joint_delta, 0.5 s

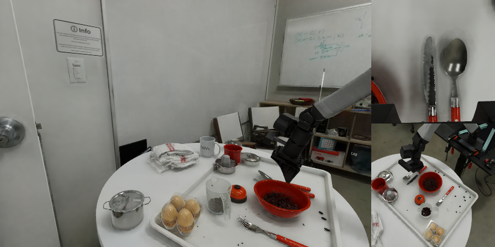R joints -15 132 87 -27 -5 -20, 434 -115 54, 33 1 -95, 10 -100 2, 30. Camera 347 613 424, 61 -75 -25, -77 -64 1

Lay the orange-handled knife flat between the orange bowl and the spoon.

R493357541353517559544
